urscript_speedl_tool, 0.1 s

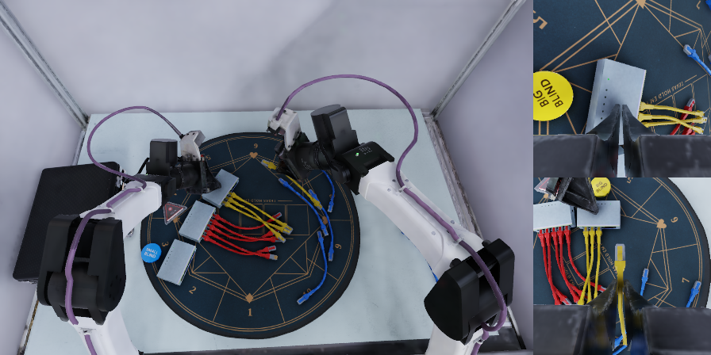R 45 657 381, -70 61 37, 49 4 87, 6. L -123 792 404, 56 64 52, 82 -51 -26, 0. Camera 837, 2 88 47, 100 -2 0

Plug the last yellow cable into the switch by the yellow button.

speedl(in_tool([-0.064, -0.116, 0.015, 0.08, -0.05, -0.02]), a=5) # right
rq_move(255) # right
speedl(in_tool([-0.001, 0.003, 0.002, 0.00, 0.00, 0.00]), a=5) # left
rq_move(255) # left
